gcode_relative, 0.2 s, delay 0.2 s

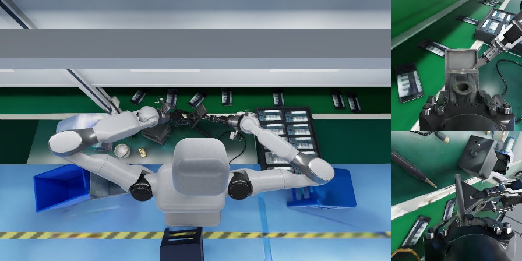R 399 -70 168, 38 77 -51, -22 62 75, 11. L 400 1 159, 27 -70 -66, -89 -45 11, 50. Camera -36 -21 1188, 32 0 -95, -1 -100 0

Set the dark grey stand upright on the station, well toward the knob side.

T1 G91 G1 X0.2 Y0.1 Z0.8 A0.0 B0.3 C0.0 S29.9
T2 G91 G1 X-1.2 Y-0.4 Z-0.4 A0.0 B0.0 C0.0 S6.5
